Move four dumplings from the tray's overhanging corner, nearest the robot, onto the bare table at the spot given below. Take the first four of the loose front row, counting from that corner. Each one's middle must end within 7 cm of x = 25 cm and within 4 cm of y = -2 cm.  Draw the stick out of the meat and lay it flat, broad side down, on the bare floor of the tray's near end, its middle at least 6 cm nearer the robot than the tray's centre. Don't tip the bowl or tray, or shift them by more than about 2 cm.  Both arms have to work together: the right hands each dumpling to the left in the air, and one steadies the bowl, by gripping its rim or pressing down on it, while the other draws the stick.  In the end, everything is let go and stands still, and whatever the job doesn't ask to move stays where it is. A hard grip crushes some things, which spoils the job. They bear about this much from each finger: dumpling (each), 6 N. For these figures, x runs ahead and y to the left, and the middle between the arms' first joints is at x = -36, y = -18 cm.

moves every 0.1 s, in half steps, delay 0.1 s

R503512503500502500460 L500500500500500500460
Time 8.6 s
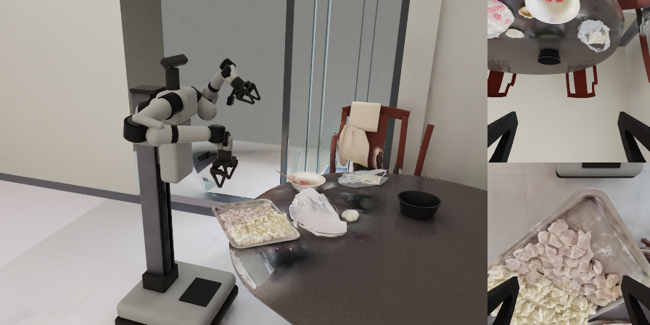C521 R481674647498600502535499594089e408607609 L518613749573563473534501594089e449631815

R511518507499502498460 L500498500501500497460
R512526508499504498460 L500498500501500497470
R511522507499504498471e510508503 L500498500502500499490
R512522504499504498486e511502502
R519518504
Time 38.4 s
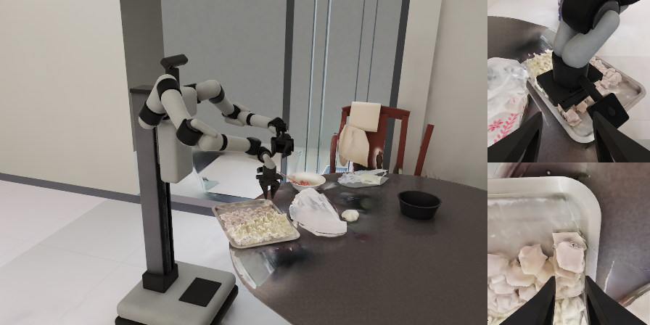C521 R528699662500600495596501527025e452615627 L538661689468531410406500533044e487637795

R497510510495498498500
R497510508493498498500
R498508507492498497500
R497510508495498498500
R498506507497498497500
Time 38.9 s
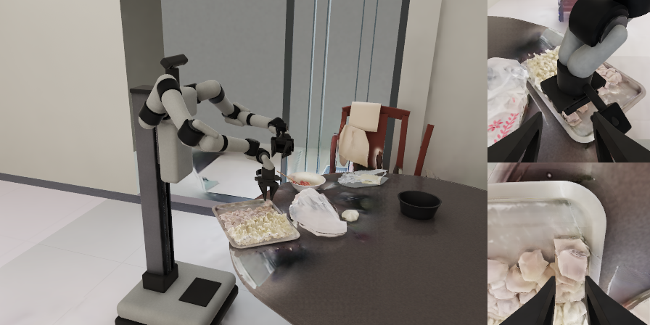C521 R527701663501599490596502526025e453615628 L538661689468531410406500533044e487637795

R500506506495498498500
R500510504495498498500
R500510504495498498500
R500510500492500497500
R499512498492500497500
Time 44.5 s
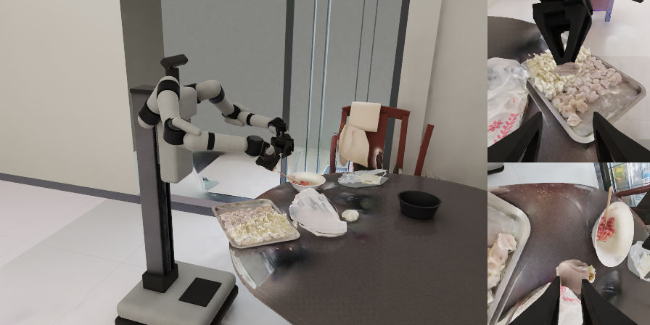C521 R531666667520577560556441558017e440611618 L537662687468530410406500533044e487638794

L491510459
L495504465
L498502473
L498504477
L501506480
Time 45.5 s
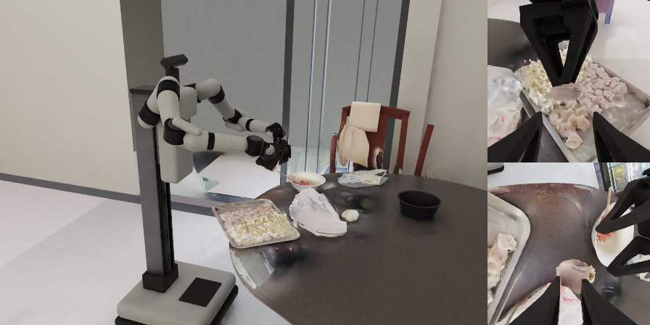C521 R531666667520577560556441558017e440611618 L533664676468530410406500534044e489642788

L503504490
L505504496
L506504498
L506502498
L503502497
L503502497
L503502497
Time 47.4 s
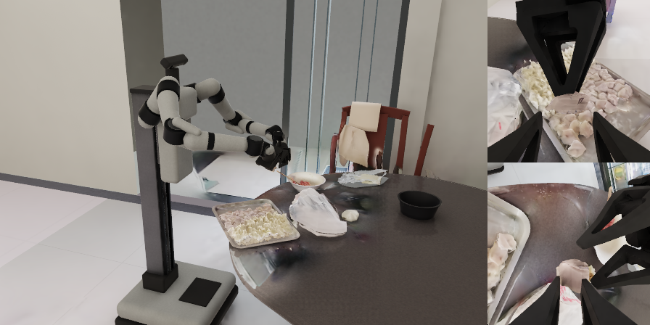C521 R531666667520577560556441558017e440611618 L533666671469530410405500532044e489644785

L496504489
L494506489
L496506489
L496506491
L496506491
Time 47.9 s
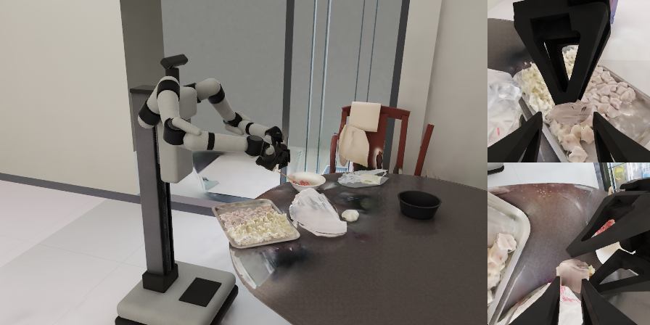C521 R531666667520577560556441558017e440611618 L532667668469530410405500532044e489646783

L498504490
L496504489
L495502487
L498502488
L498502490
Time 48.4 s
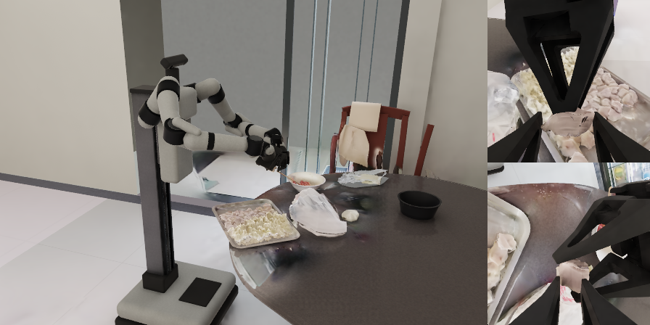C521 R531666667520577560556441558017e440611618 L531668666469530410405500532044e489647781

L500500496
hold
hold
hold
L500500500500500500490
L500500500500500500490
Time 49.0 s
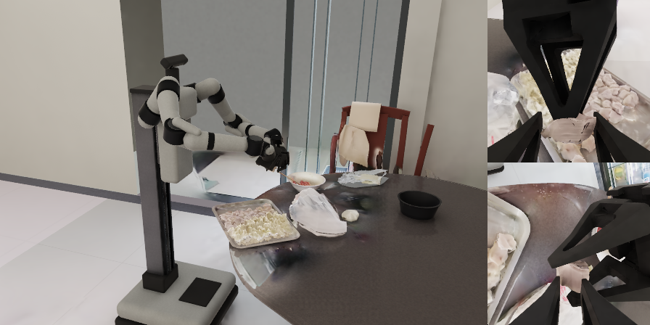C521 R531666667520577560556441558017e440611618 L531668665469529410405500532039e490647780

L500500500500500500495
hold
hold
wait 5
R500500500500500500523
R500500500500500500523
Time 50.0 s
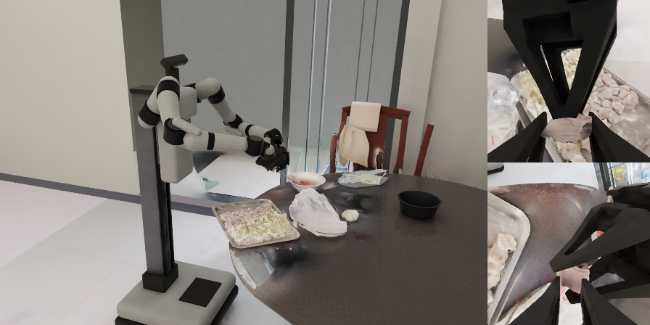C521 R531666667520577560556441558027e440611618 L531668665469529410405500532036e490647780

R500500500500500500512
hold
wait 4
R497492493
R492484484
R493480481
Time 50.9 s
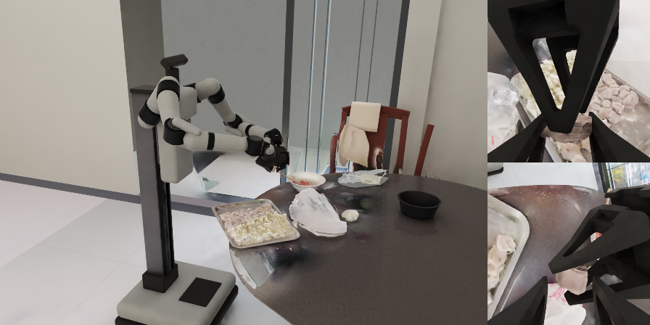C521 R530665667519576561556440557039e440611617 L531668665469529410405500532036e490647780

R488484475
R484486476
R480490476
R479490478
R479490478
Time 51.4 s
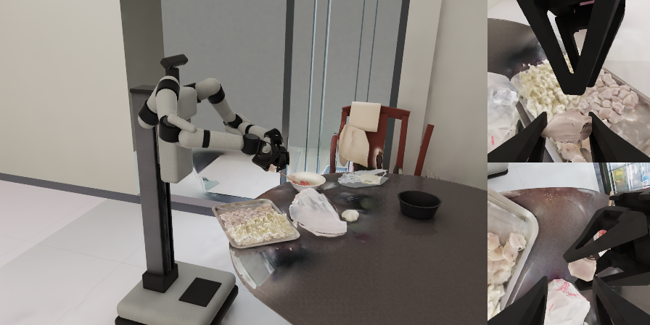C521 R525662662519577560556441558039e436608616 L531668665469529410405500532036e490647780

R485492484
R484498487495496498500 L503502503
R479502489492490497500 L507504508502502499500
R475504484490486497500 L510506509503504497500
R474506482489488498500 L509506507503504497500
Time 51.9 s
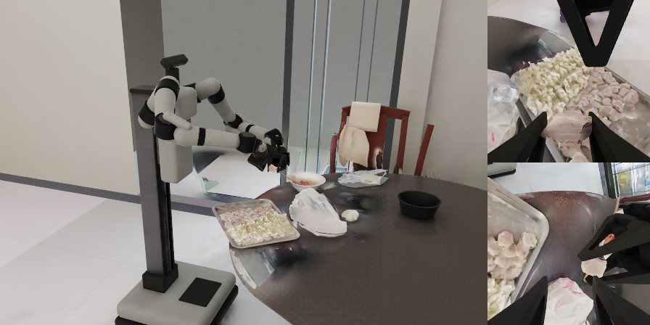C521 R520662659516579559551442563039e433605615 L532669666469531410406499533036e490646780

R476506481489490498500 L507502506503504497500
R476506481489488498500 L505502507504506494500
R475508484489488500500 L507500506507510491500
R475508486489488498500 L507502506509510490500
R475508484489488498500 L503500503507510491500
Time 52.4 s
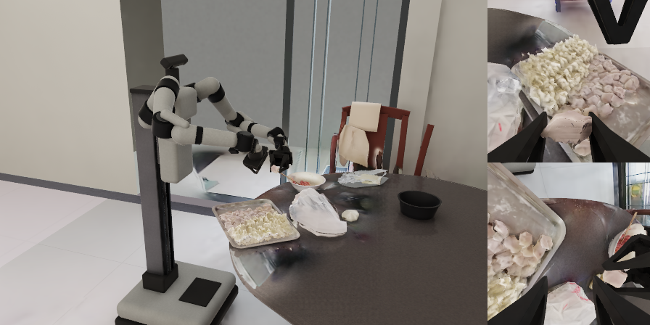C521 R514663656512584553543447573039e431604614 L535670668467539414407503537036e492644780

R475508484489488498500 L501502502507512491500
R477508483489490498500 L504504505509510490500
R475508484489488498500 L504500505509510490500
R475508484489488498500 L501500504507512491500
R475508484490488497500 L504502505507512491500
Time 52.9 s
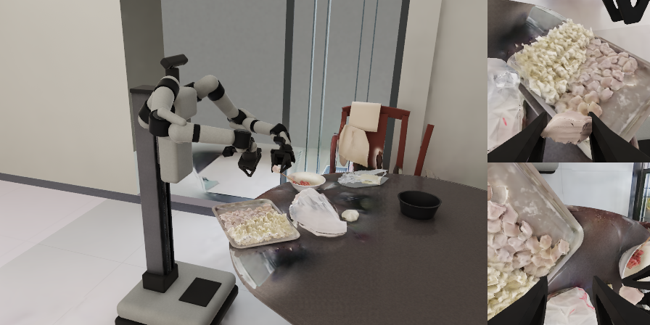C521 R507665652507589545533455583039e428602613 L536671669463548420411507545036e495640778

R475510486491490499500 L503504503508512493500
R475512486491490499500 L503502503510510492500
R476512488489488498500 L503500503509510490500
R476514488490488497500 L504502505509512490500
R475512486491488499500 L504504505509512490500
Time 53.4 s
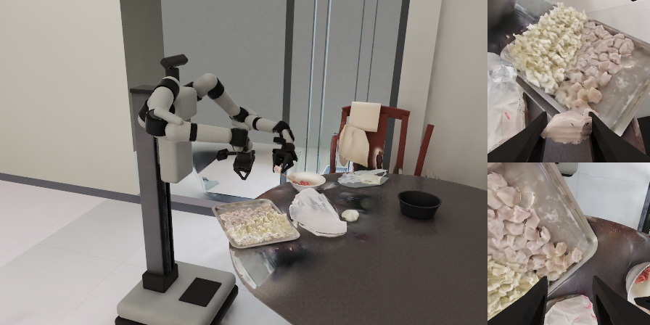C521 R501668650504592538523462590039e426602613 L538672671461558428416510554036e498637776

R475512486491488499500 L501504504507510491500
R479516489491488499500 L501502504507512491500
R480520493491488499500 L504504505510512492500
R478524493489488500500 L503502503510512492500
R478522493490488497500 L503500501507512491500
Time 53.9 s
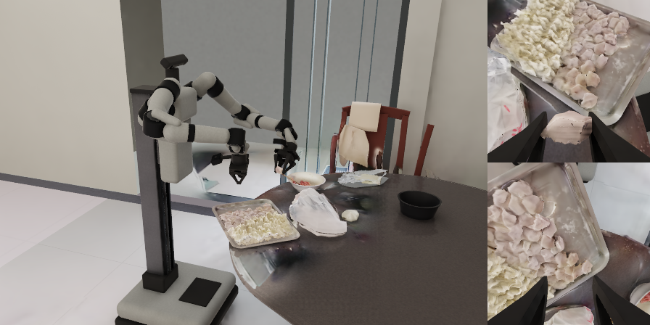C521 R495673647501595530512470595039e424604612 L539674672460566437422511562036e500634773

R482520492490490497500 L501502504507510491500
R483524494491490499500 L502506506510510492500
R486528497491488499500 L502506506510512492500
R489528498491488499500 L503504503509512490500
R489528500491488499500 L503502503509512490500
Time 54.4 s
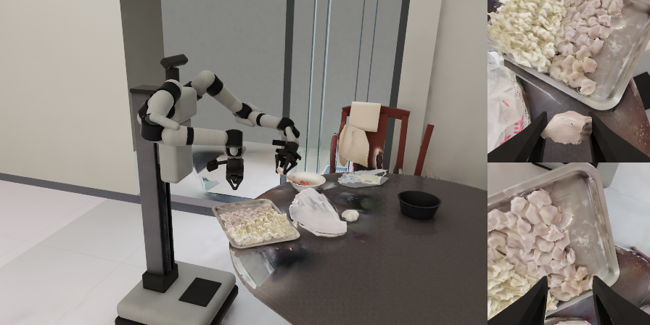C521 R491679646500598521502479598039e422607611 L541675673461575446429512569036e502630771

R489526500491488499500 L503502503508510493500
R492526501491488499500 L504504505508510493500e509472490
R495528504490486497500 L502506506509512490500e511468489
R496528506490486497500 L506500504509512490500
R495530504491486499500 L508498503507510491500
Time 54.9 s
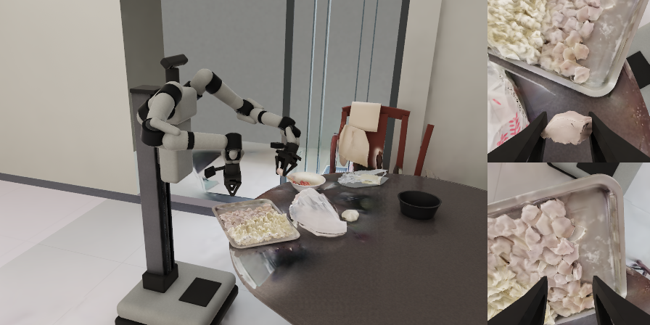C521 R489686646499599513491487599039e422611612 L541677675462582456436511576036e504626768

R494528502489488500500e508508503 L506502504507510491500
R497528503490488497500e508506503 L504504505509510490500
R496526506492488497500 L502506506510512492500e508472486
R498526507492488497500 L501504504510512492500e509470484
R495532508491488499500 L508500503509510490500
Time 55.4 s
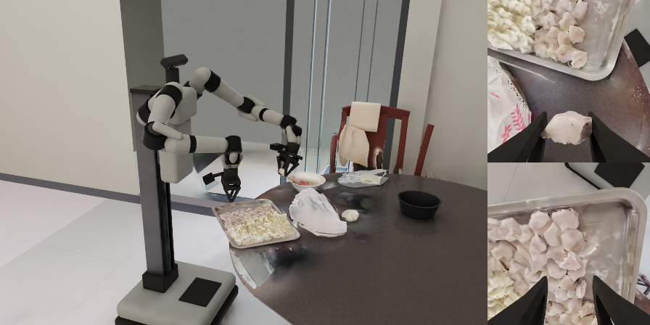C521 R487693645500600503480497598039e423614612 L543678677465588467444509582036e505622766

R495532508491488499500 L506498500507510491500
R496518506496492500500 L502500499504508494500
R492520507e505496502 L501504502505508496500
R493526505e503494503 L502508506509510495500e505474485
R495528504 L502506506510510492500e504468483
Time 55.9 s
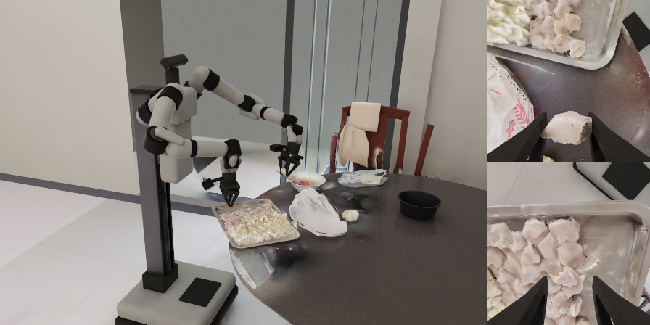C521 R485699647499600500473500596039e424618613 L545679677470592475450507586036e506618763

R501528497 L506498500507510491500
R498532501 L506498498507512491500
R499522503 L511506507516516485500
R502508499e504490500 L512510510520522480500
R506502500e508482499 L512512508522526479500e502466465
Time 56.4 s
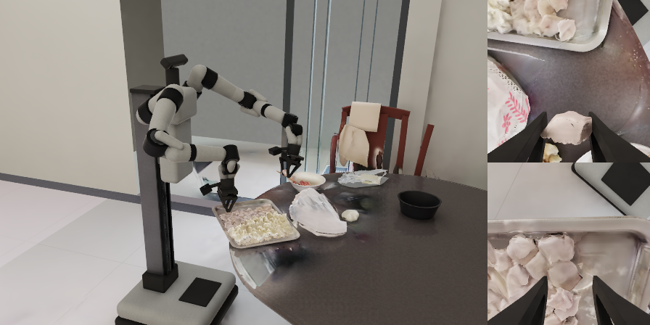C521 R484704647499600500474500596039e424620614 L548680679480597489461503592036e507613758

R507500495 L511512507524526478500e500464461
R506500493 L517506506521524477500
R504502499 L515506501519524478500
L515510505522524479500
L509516507524526480500e495478464
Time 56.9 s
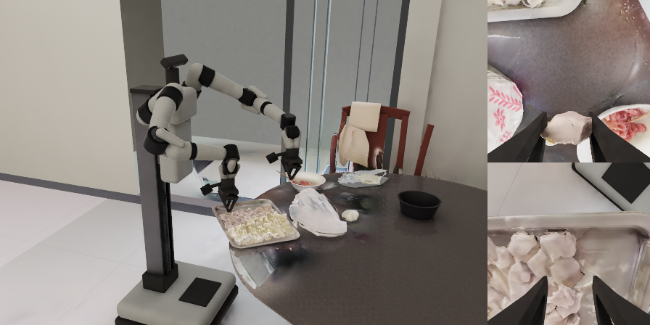C521 R485704647500600500474500597039e424618613 L552684681500599511481489598036e507608750

Re506482500 L511514507524526480500e494476462
Re506482500 L518508502521524477500
R503496497 L515508501521524477500
R503498497 L512512504522526479500
L510516505523526481500
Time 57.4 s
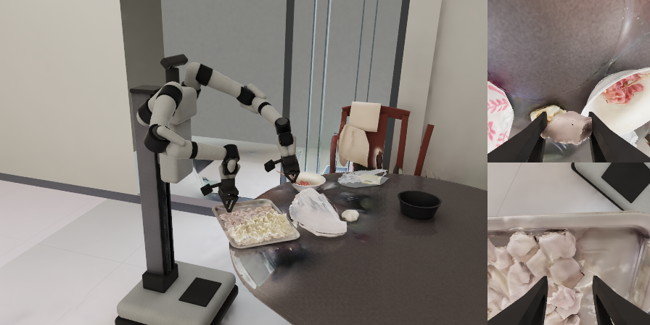C521 R485704647500600500474500597039e425617614 L556687683524592530498470595036e506605742

L514514503522524479500e490490468
L513514501522524479500e489490466
L512512498521524477500
Re504486500 L513512499522524479500
Re507484502 L511514500522524479500
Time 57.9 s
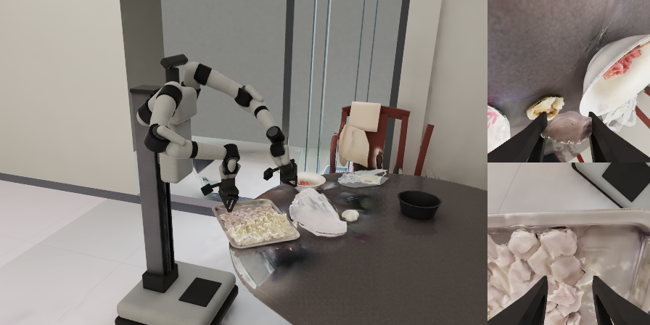C521 R485704647500600500474500597039e425616614 L560691685549577540509450586036e504605736

R503498497 L504512500513514489500
R504498499 L502514499511508494500
L508514503510508492500e492504479
L505518502510510492500e493504481
L503516501508510493500
